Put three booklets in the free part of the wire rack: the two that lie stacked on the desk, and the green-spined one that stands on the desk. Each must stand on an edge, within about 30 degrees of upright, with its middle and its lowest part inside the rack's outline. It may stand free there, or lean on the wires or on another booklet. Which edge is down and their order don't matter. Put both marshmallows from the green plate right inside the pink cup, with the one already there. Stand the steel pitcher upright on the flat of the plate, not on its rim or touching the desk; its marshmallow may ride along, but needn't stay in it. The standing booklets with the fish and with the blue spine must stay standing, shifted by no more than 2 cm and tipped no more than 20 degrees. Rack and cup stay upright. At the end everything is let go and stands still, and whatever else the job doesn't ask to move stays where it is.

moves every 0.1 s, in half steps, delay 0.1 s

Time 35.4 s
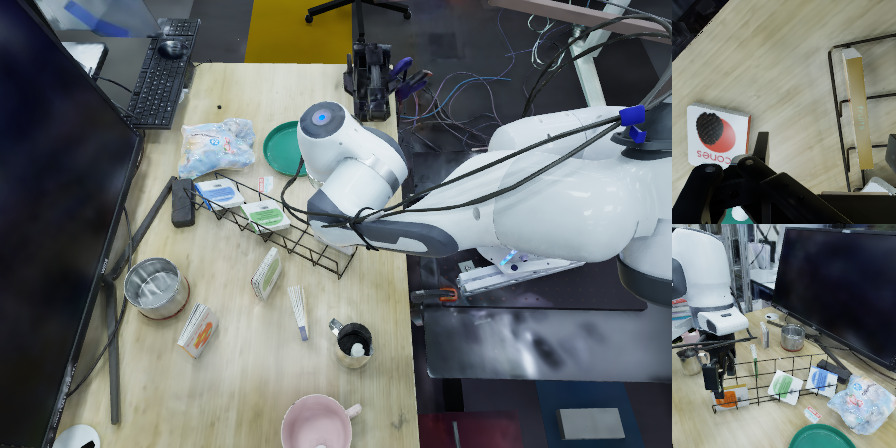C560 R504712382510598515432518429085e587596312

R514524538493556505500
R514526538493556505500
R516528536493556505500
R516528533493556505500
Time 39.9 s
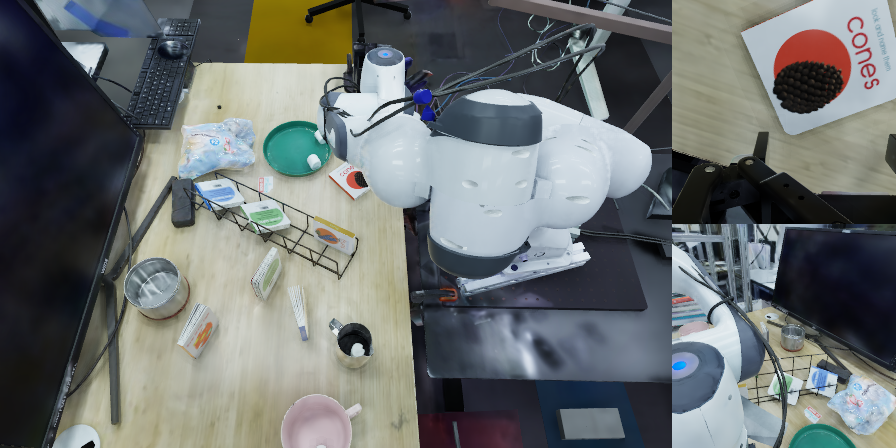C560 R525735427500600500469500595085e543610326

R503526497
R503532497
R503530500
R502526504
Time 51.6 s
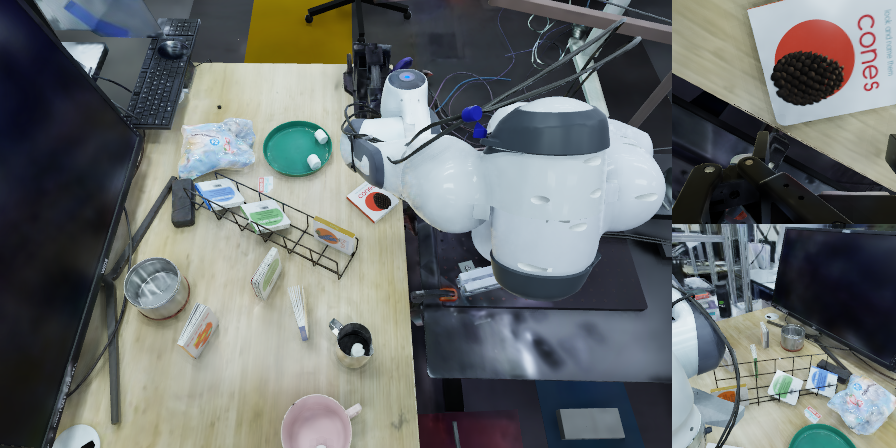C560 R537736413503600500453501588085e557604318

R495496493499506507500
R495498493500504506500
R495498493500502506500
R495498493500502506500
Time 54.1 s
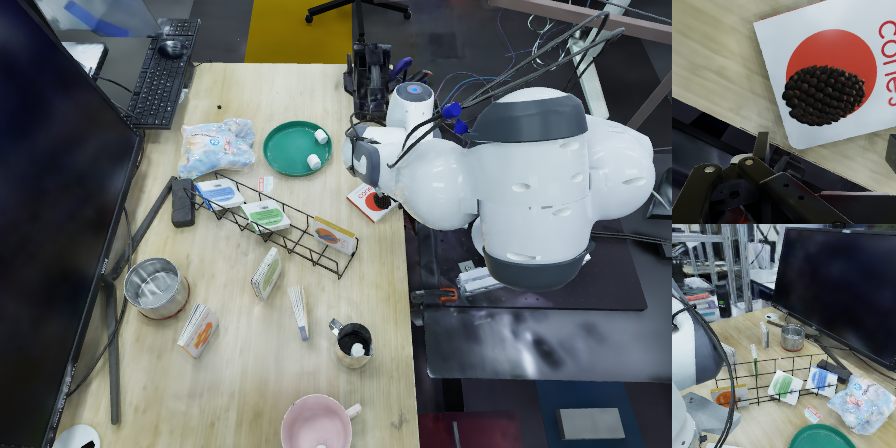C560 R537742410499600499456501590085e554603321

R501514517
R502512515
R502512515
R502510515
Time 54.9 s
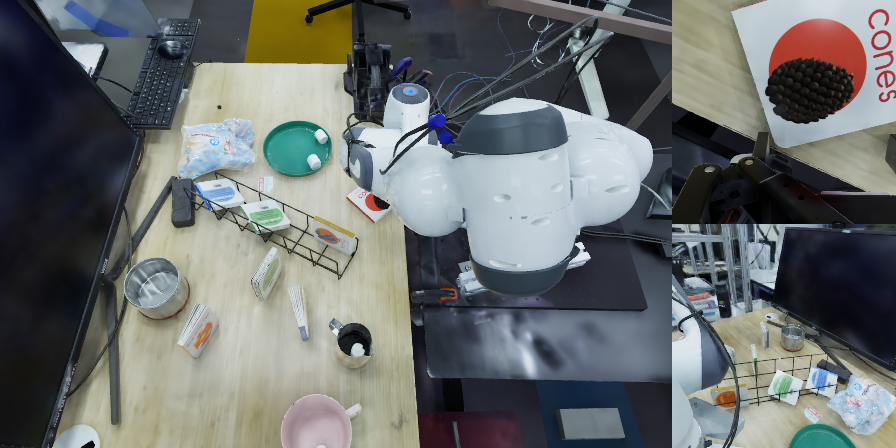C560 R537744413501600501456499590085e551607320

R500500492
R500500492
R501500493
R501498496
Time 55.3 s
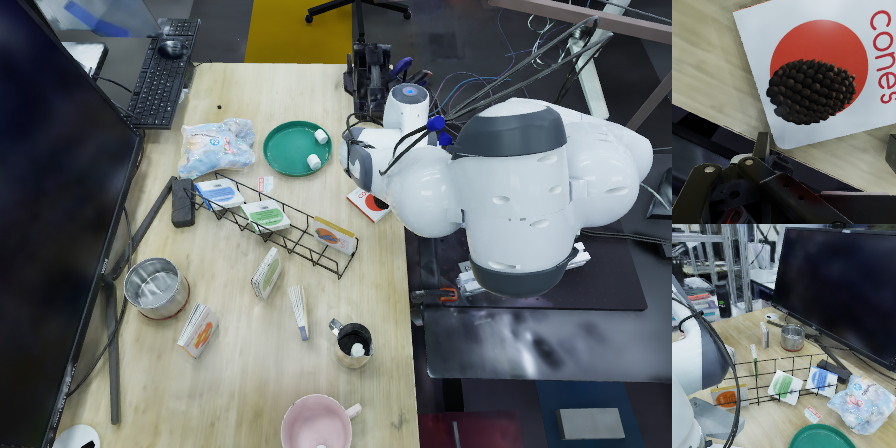C560 R537744413501600500456500590085e551607320

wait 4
R493498499
R487500499
R483500501500498500500
R480500501
R478500504501490499500
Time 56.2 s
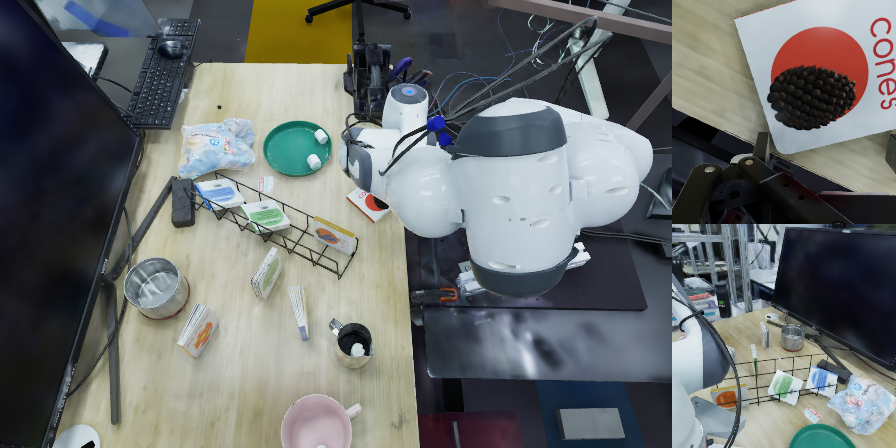C560 R536744412500600500456500590085e551608320

R478500507501484499500
R476500508500472497500
R472500510501462496500
R471500508501456496500
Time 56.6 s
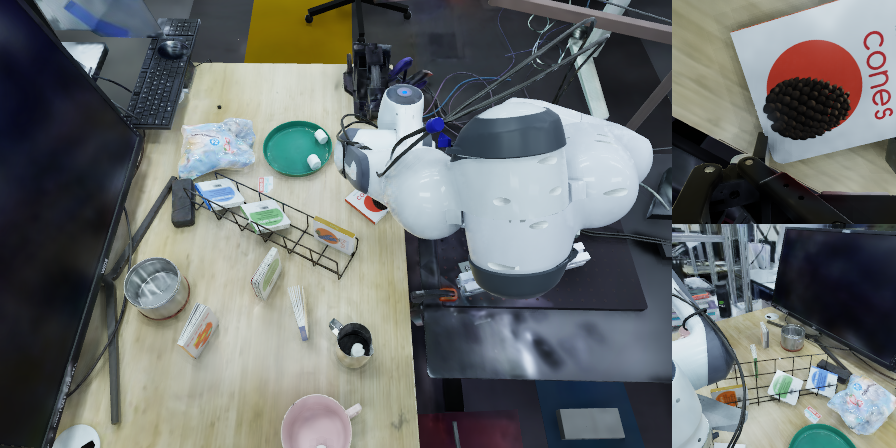C560 R533744412499600500448500585085e551608320

R468500509501454496500
R469500507501452496500
R471500506501452496500
R470500503501452496500e492506503
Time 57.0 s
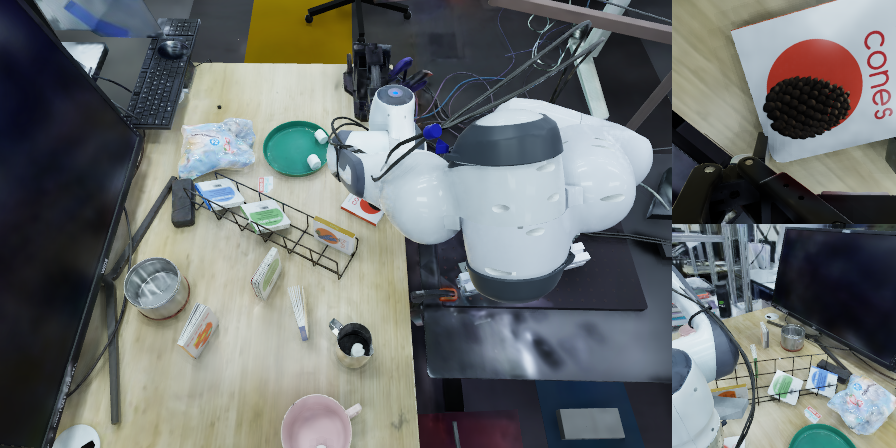C560 R528744412499600500430499571085e550609319

R470500500501452496500e493504502
R470500497501452496500
R470500497501452496500
R471500496501452496500
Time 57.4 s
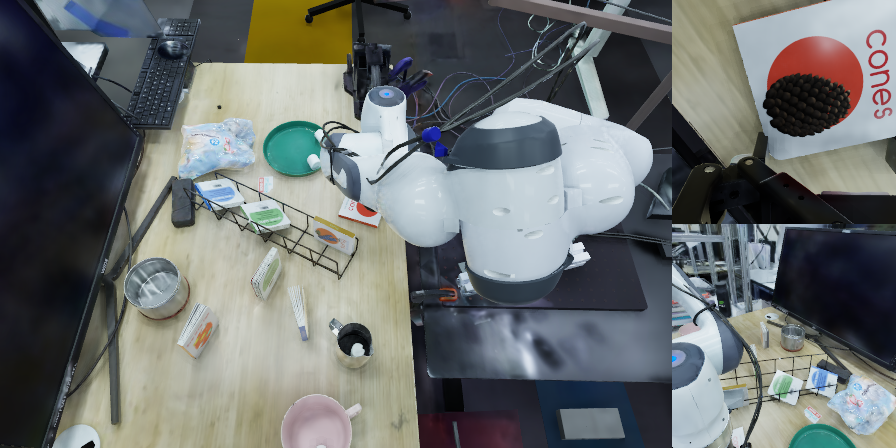C560 R524744411499600500415499552085e550610319

R473500494501452496500
R476500491501452496500
R475500488501452496500
R478500485503452494500
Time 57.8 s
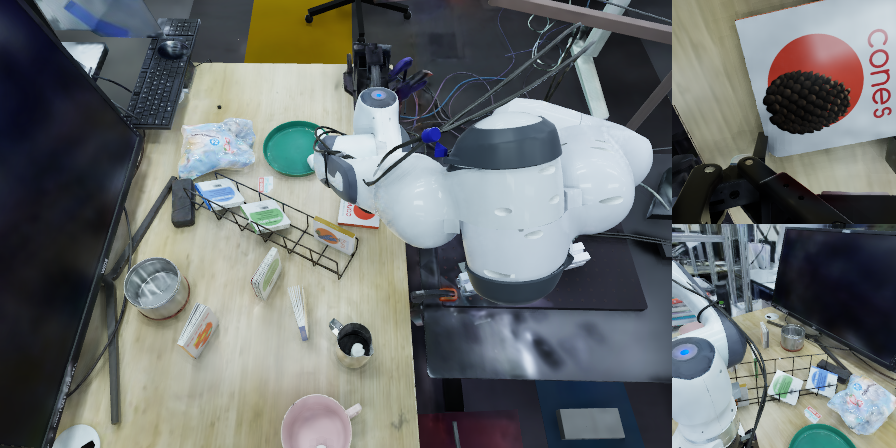C560 R519744410499600500405499531085e550610319

R479500481503452494500
R481502480504452496500
R482502478504452496500
R484502479504452496500
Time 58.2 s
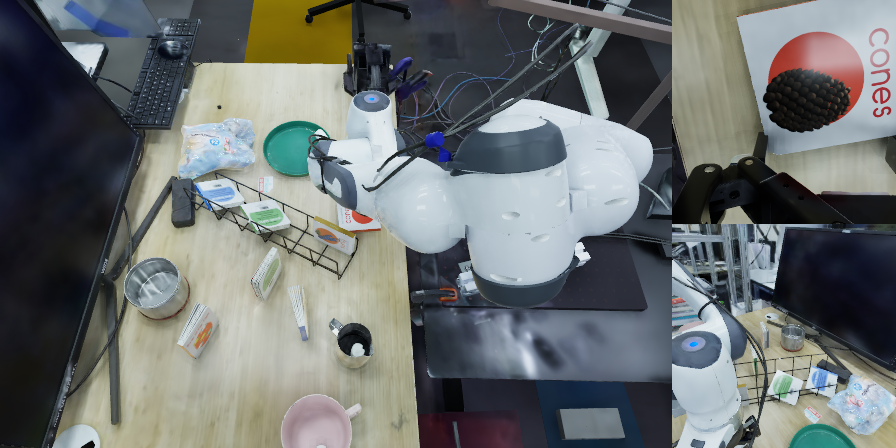C560 R516744407499600499400499508085e552610317

R485502481504452496500
R492502490503466497500
R500502500501482496500
R503484506501492496500
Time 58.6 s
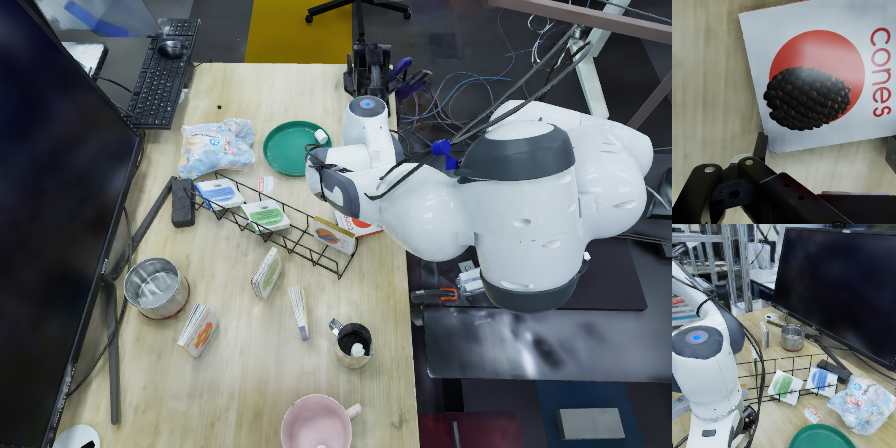C560 R513744404498600499401498488085e554610316

R503466506501496496500
R504450504
R507440498
R511456491
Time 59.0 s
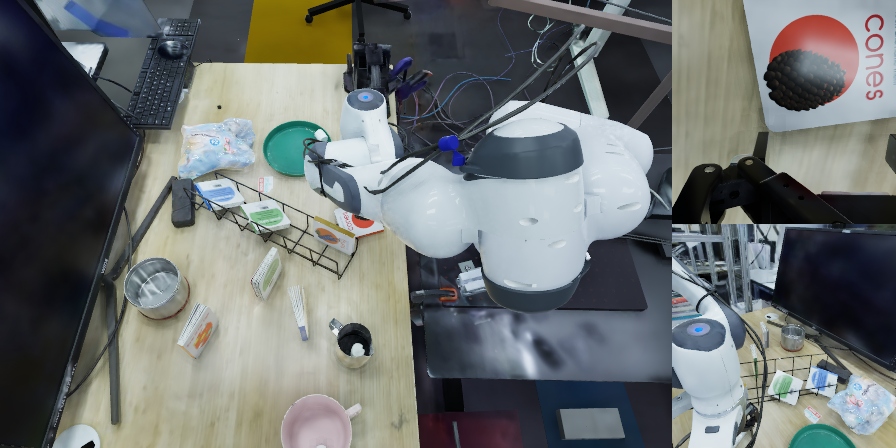C560 R513739406499600500401499485085e555609316

R511474485
R512490484
R509496487
R508498488
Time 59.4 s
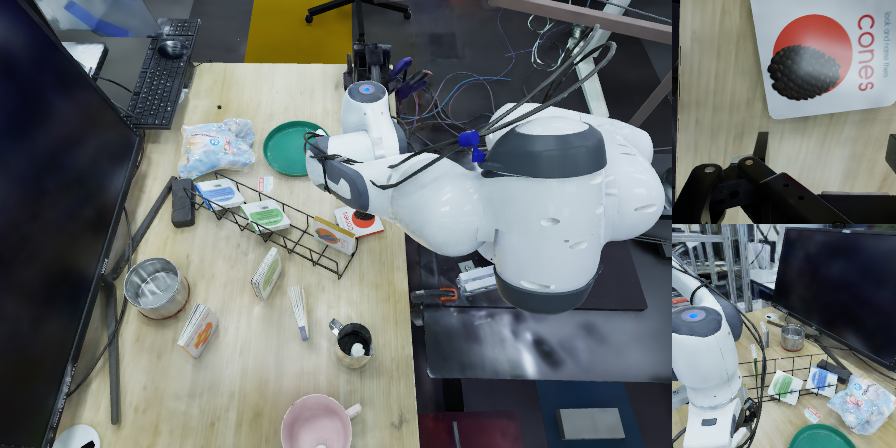C560 R513736406499600501401499484085e558607315

R507496490
R504496490
R502496491
R501498496
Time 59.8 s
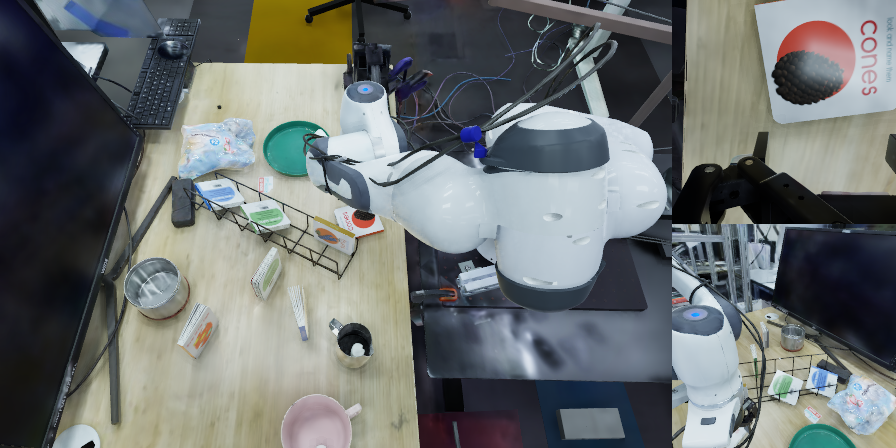C560 R514735405500600500401500485085e558606315

hold
hold
R499500504
R497500506
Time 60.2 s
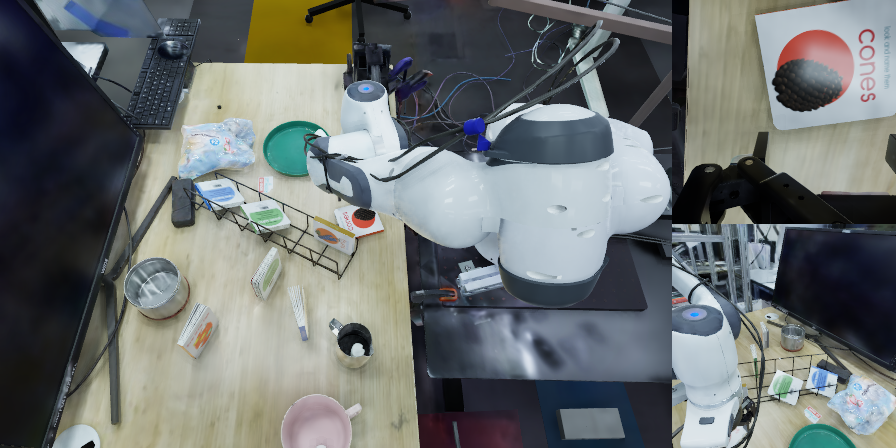C560 R514735404500600499401500486085e559605316

R497500506
R499500504
hold
hold
hold
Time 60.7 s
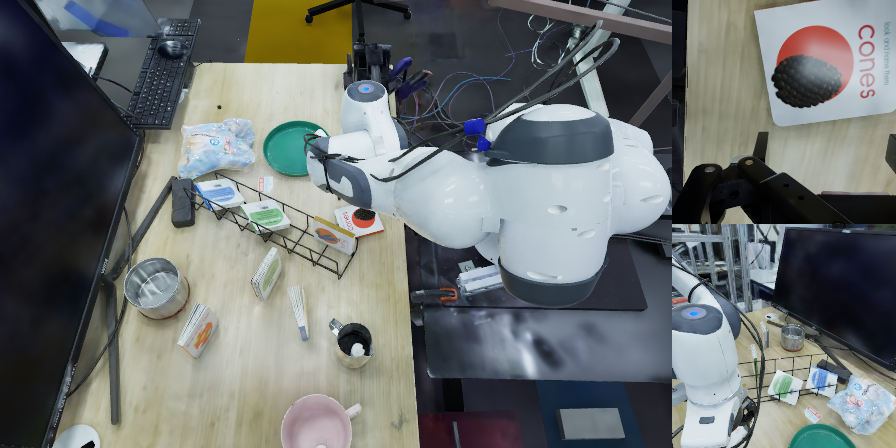C560 R514735404500600500401500486085e559605316

hold
R501502496501516501500
R502502489501532501500
R505500483501544501500
R505500480502550504500
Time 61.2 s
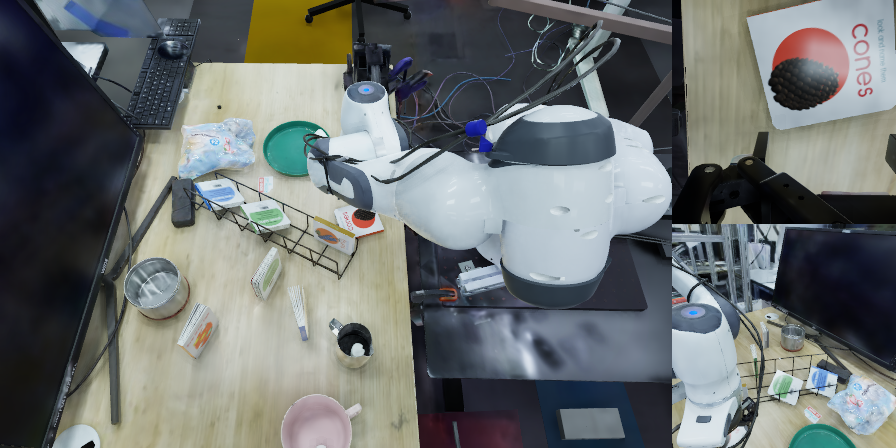C560 R514735404500600500400500495085e560605315

R505500477502552504500
R503500479500554506500
R502500477499554507500
R502498480500556508500
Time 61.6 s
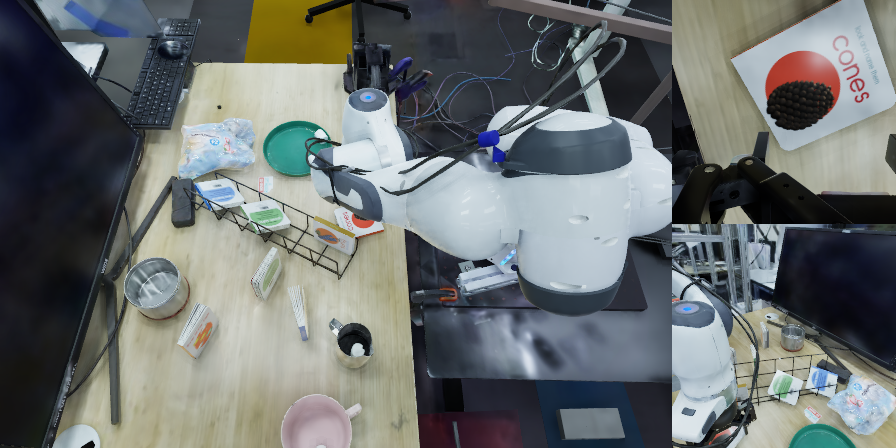C560 R515735401500600502402500521085e564605313

R500498479500556508500
R500498479500556508500
R500498476500556508500
R500498476499556507500
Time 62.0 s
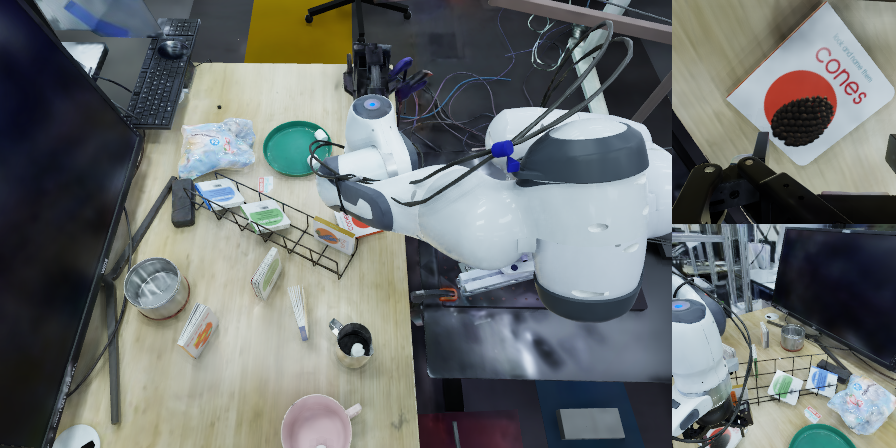C560 R516735398499600504412497547085e568605311

R500498476499556507500
R499498477499556507500
R499496477500556508500
R500496476502556507500
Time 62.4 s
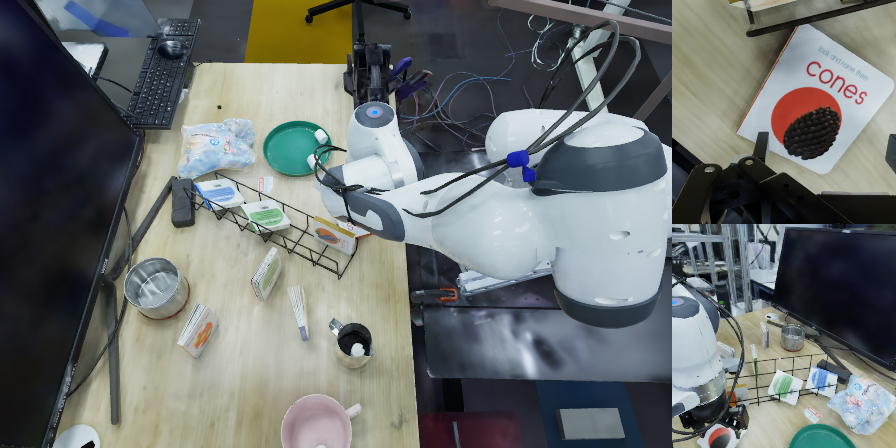C560 R517735395498600506429495570085e572604310

R500498476500554506500
R502498477500554506500
R501498484499538504500
R502498486499538504500
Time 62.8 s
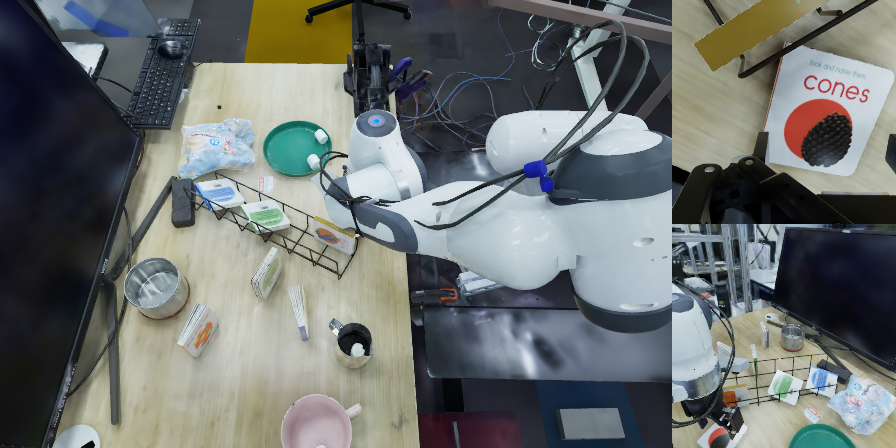C560 R517735392498600508450492586085e576604308

R502498486500542503500
R502498489500534503500
R500498492500522503500
R501498496500510503500
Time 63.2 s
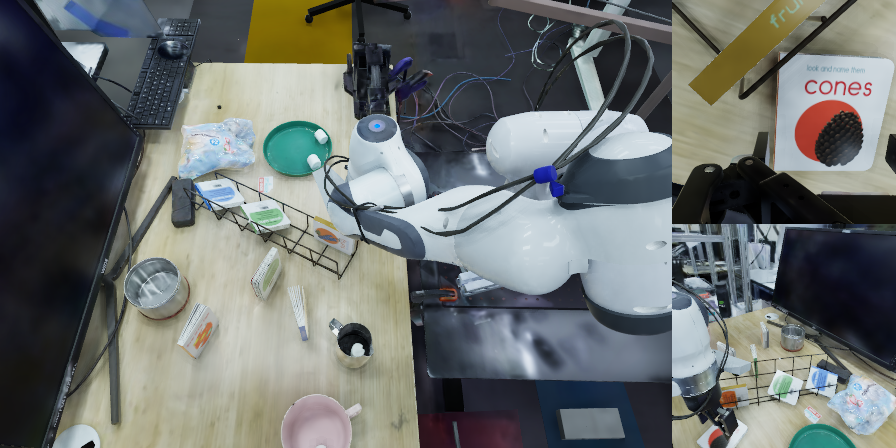C560 R517734390498600509467491594085e579604307

hold
hold
hold
R496498499
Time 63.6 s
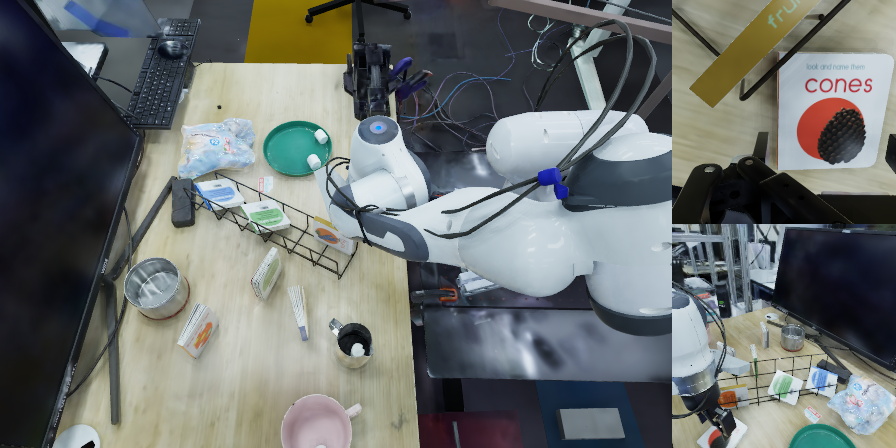C560 R518734390498600509470490595085e579604307

R496498499
R496498499
R496498499
R497500497
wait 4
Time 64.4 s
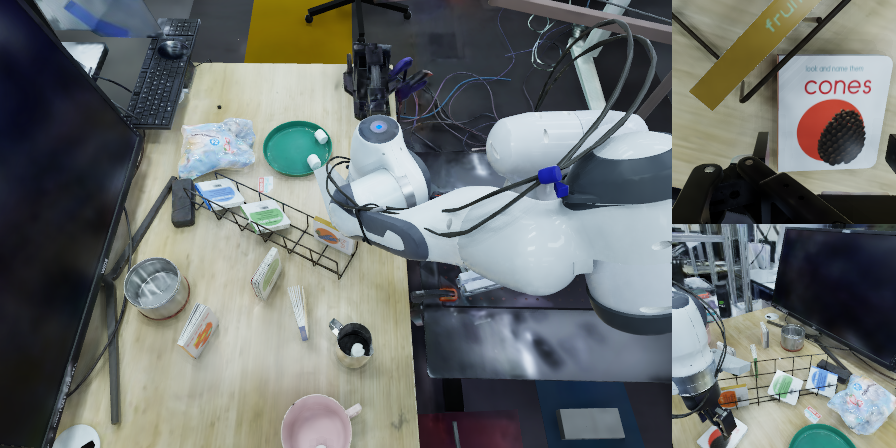C560 R517734390497600509471491595085e579604307

hold
R494518500
R487534502503498500500
R489546503
R489550506
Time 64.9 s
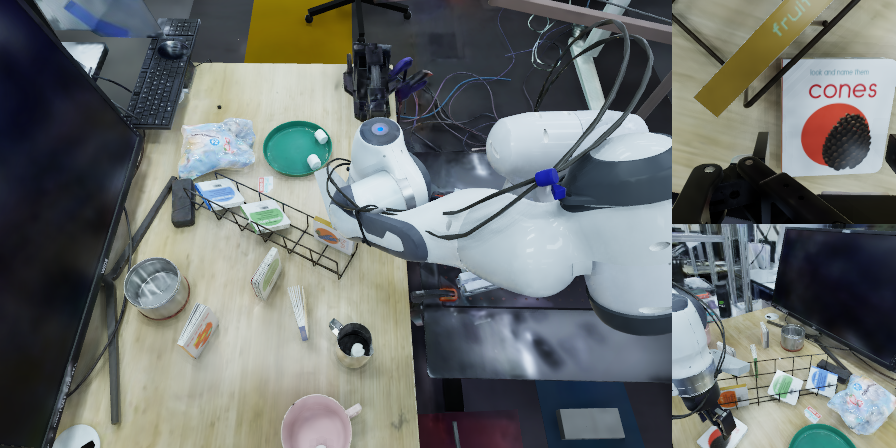C560 R517736388496600508471491595085e579605307

R492544512
R492536517503498497500
R494528522
R494522524503498497500
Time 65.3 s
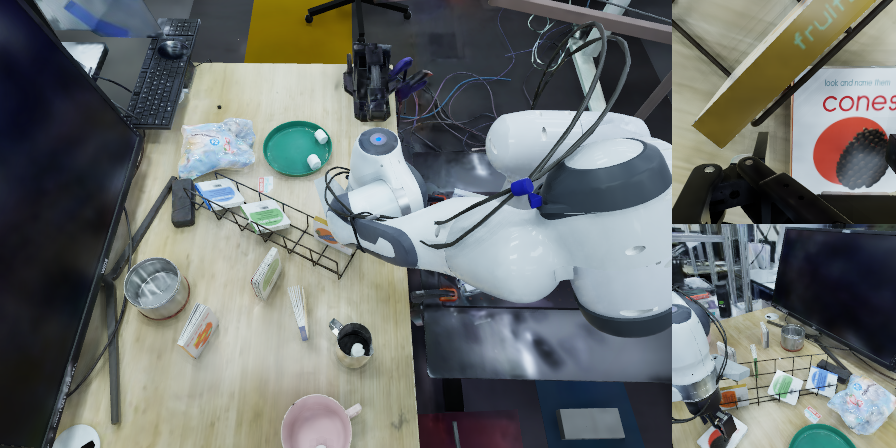C560 R517741387496600508471492595085e575606307

R493516526498498496500
R493512529497498494500
R493510529495498493500
R496508529491498492500
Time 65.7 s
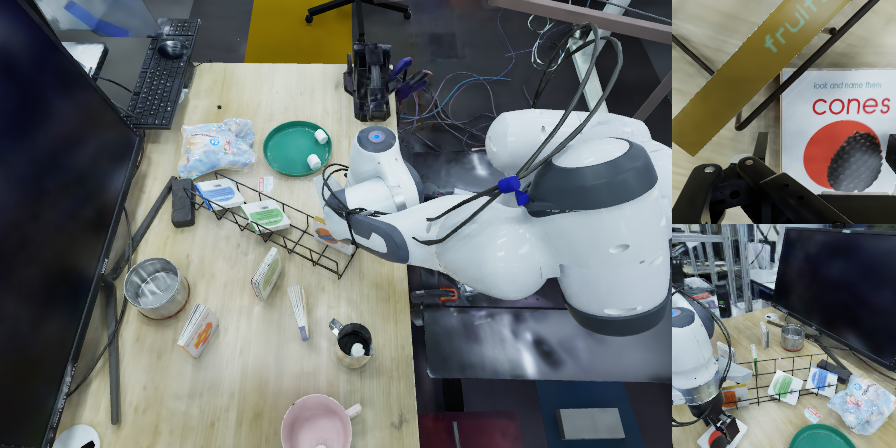C560 R516742389496600507471492595085e572607308

R500510524494498492500
R504510522495498490500
R505514518502498491500
R508516515508498494500
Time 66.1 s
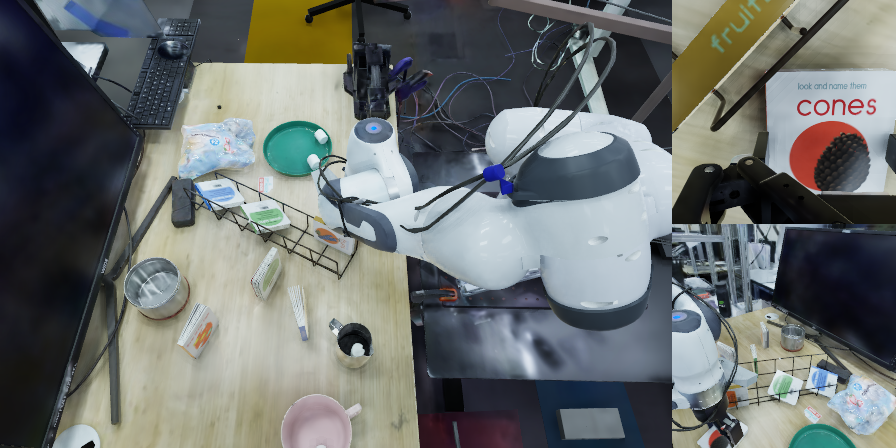C560 R515742392496600505472494596085e568607310

R509518514513498495500
R509518514517498496500
R506514514515498498500
R506510514513500498500
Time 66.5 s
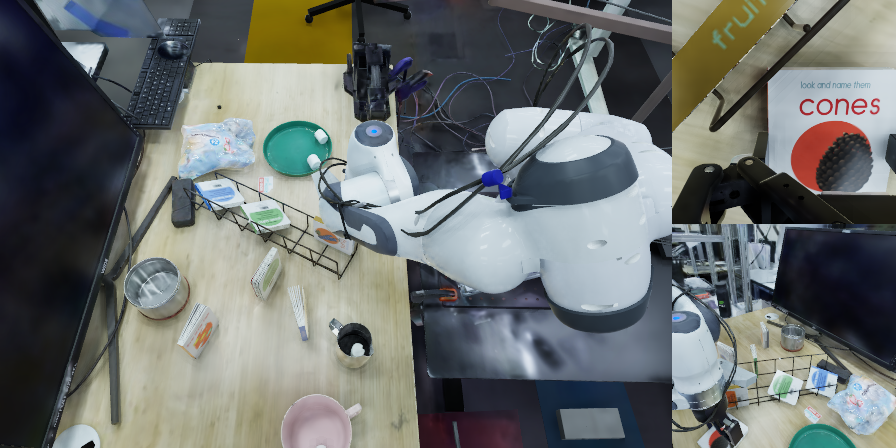C560 R515743392497600507471492595085e568608309

R506508514508500497500
R508508518508502497500
R508508518506502497500
R508508518506502497500
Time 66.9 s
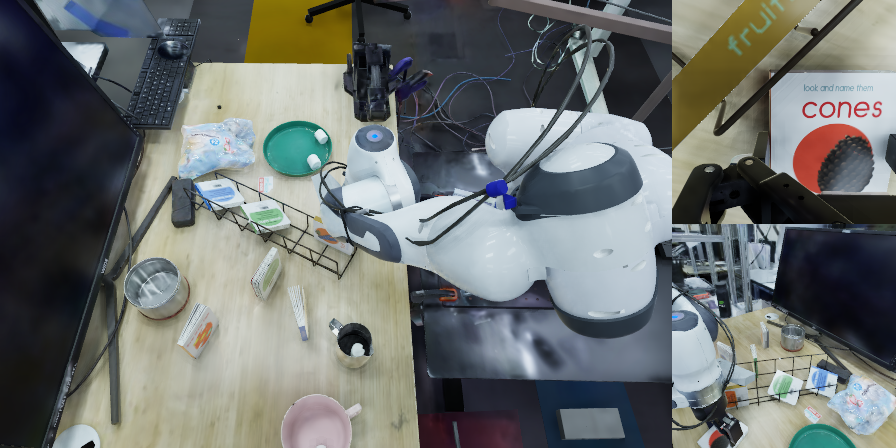C560 R515743391496600508470491595085e570609308

R509508517506502497500
R508508515506502497500
R508508510
R503506506
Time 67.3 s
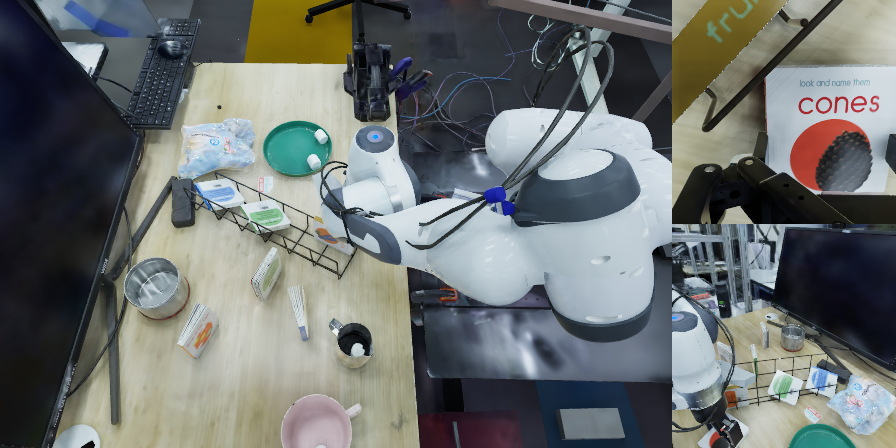C560 R516743393497599511471489595085e570610307

R501506501
R500506497
R501504496
R501504496
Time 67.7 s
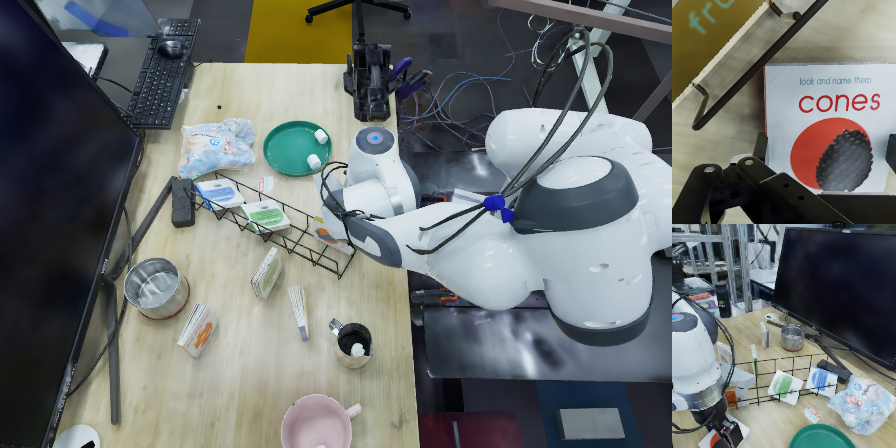C560 R516743394497599512471488595085e570612306

R501504496
R501504496
R501504496
R501504496
R501504496
R501504496
R499508504
R496514513
R495512514494500497500
R494510519493500496500
R494508519488498495500
R492504520486498495500
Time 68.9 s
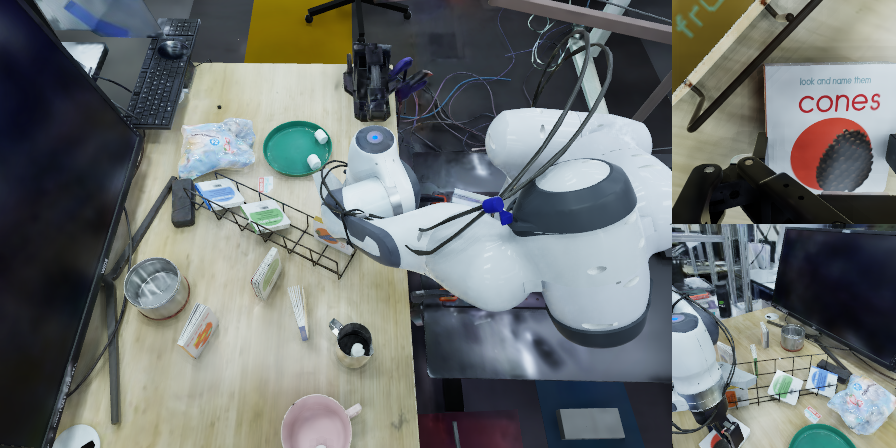C560 R516743395497599512472488595085e569612306

R492502520483496492500
R492500520480496492500
R492498520476496491500
R492498520474496493500
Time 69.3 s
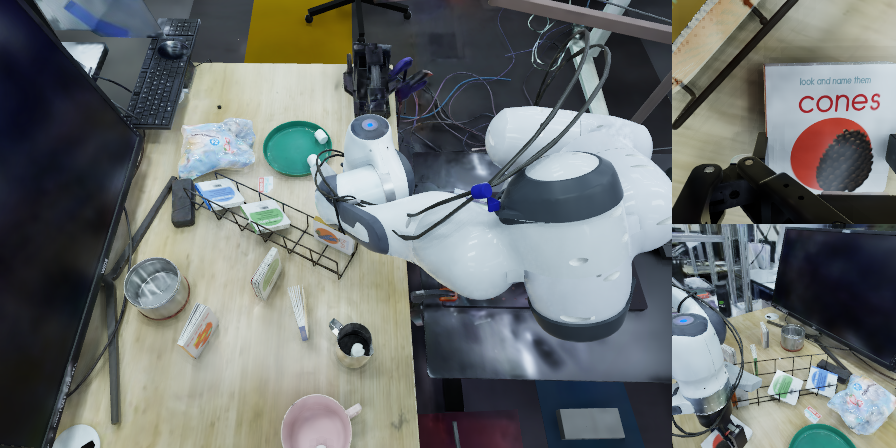C560 R515743396499600506472494596085e565612308

R494496519471496493500
R494494519470496491500
R495492514466496490500
R493492513463496490500
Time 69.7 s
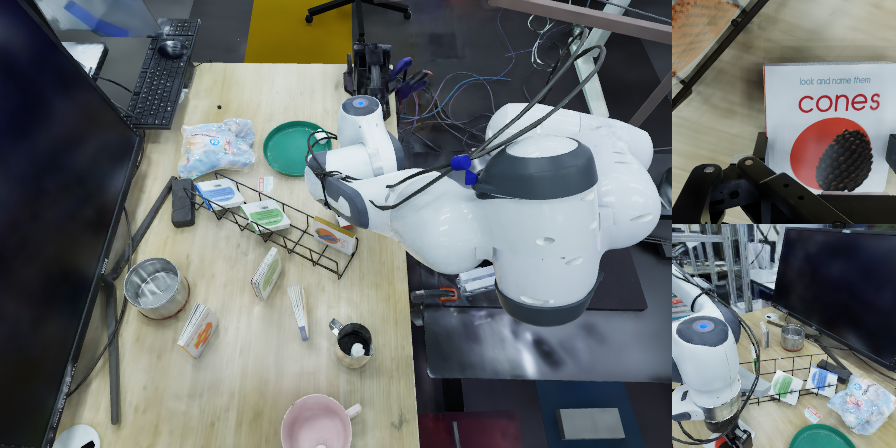C560 R514741398502600494472506596085e557611313

R493494513460496488500
R492496515457494488500
R492498517454494485500
R492500520453494484500
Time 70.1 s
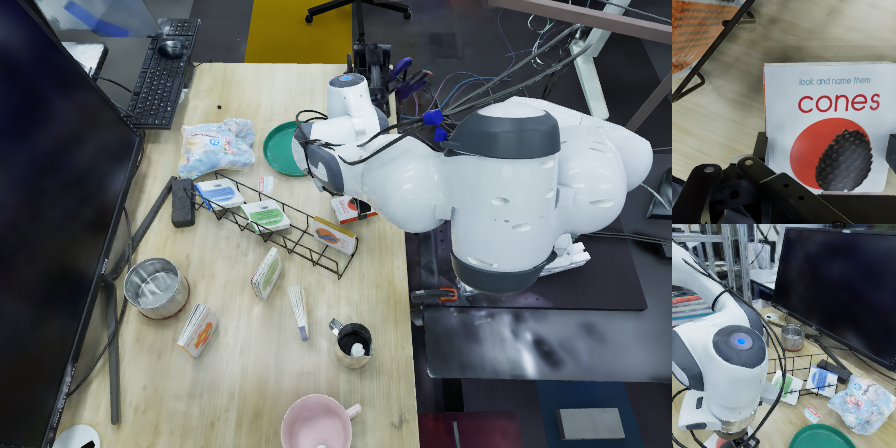C560 R514739399509597476473526593085e546609323

R491504522450494484500
R493506523450494484500
R494508522450494484500
R494510522450494484500
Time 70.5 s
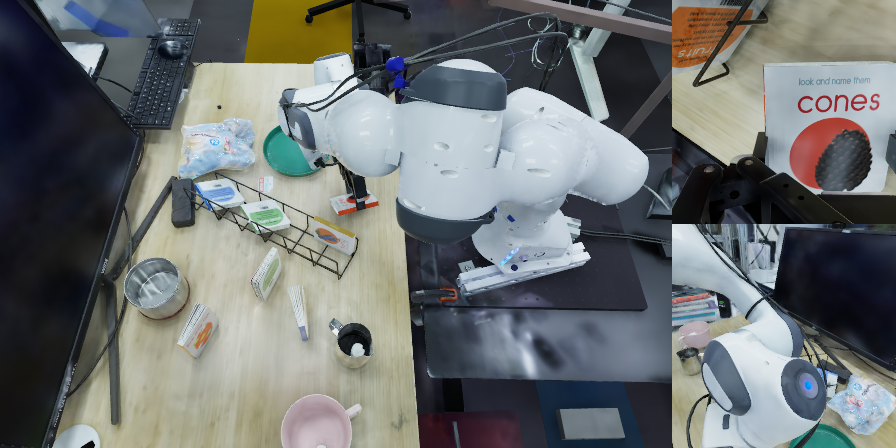C560 R514736401517586452476551583085e533610340

R495512520451492485500
R497514519453492484500
R502512513460494488500
R506510508466496490500
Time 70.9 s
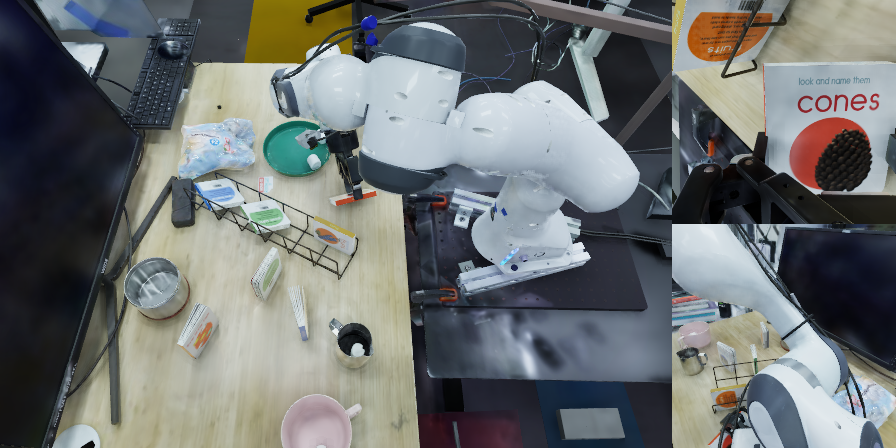C560 R513734403522569431482572567085e524613359

R507514504478494494500
R509516502489492498500
R508518500496490499500
R510518498499490499500
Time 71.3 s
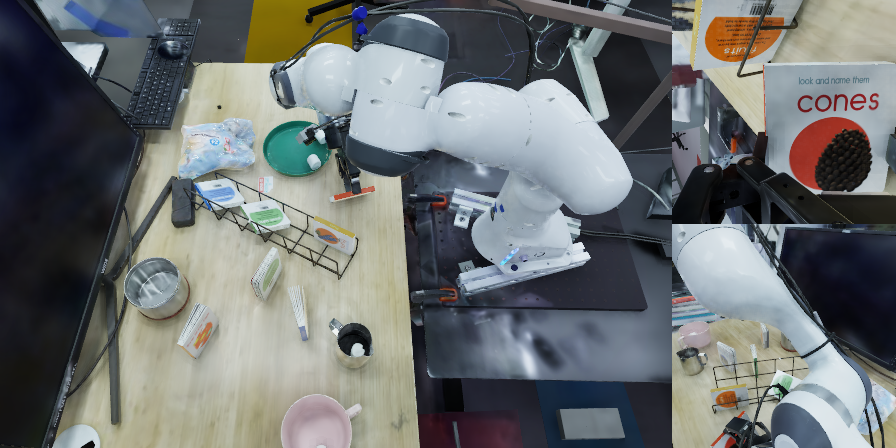C560 R512733404522560423485580558085e521617368

R510518498499490499500
R510518498500492500500
R510518498500492500500
R510518498500492500500
R510518498500492500500
R510518498500492500500
R510518498500492500500
R510518498500492500500
R510518498500492500500
R500496511499496499460
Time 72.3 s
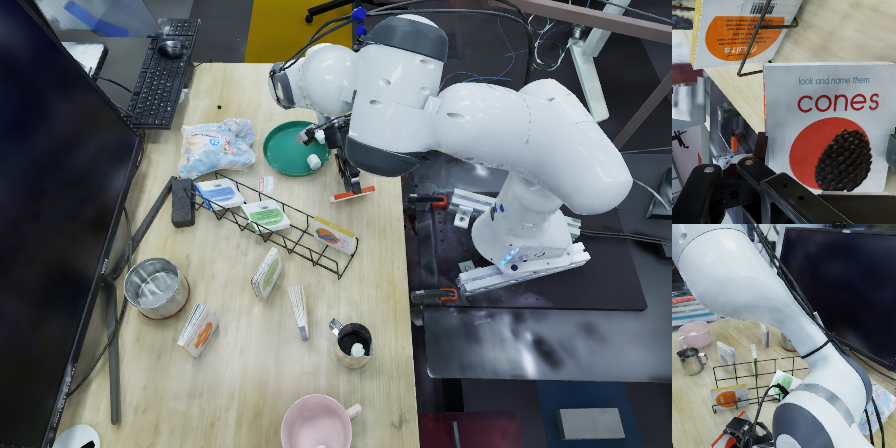C560 R512733404522559423485580558085e521617369

R490474523497500497460
R491472524494500497460
R494484524493498496463
R495490523496498496472
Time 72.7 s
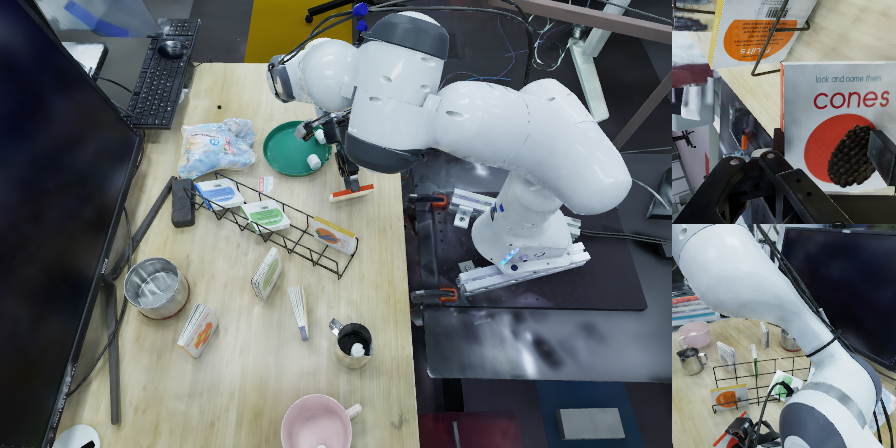C560 R512729404522556420486583554059e521617370

R497496521496498496481
R499502518500496497490
R501506514
R500506521508496500500
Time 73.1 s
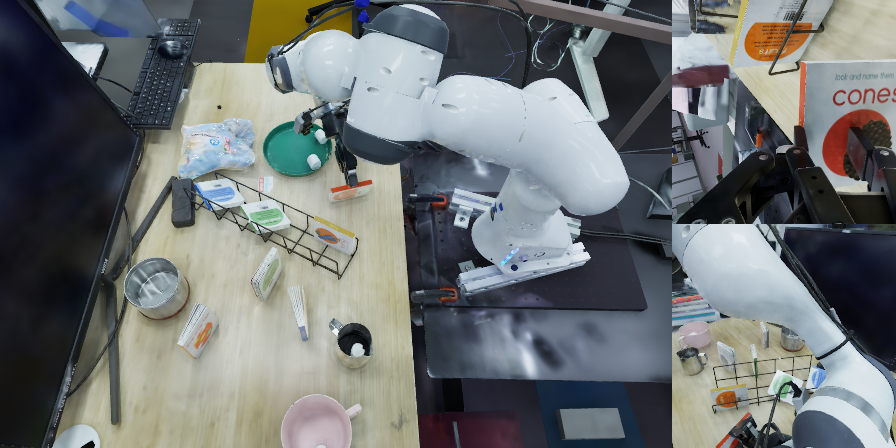C560 R511725406522552417487585550036e521617374

R498502528513498501500
R496500537521500503500
R495496544531502507500
R492494553546502512500
R492494553553504516500
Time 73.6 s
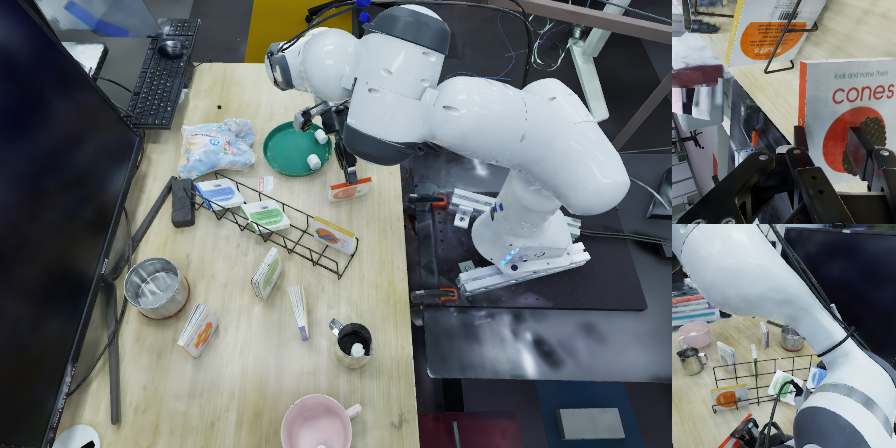C560 R511725409521557420486583555036e522616372

R495494541547502513500
R497492530536502511500
R499484518526502510500
R501476514520504510500
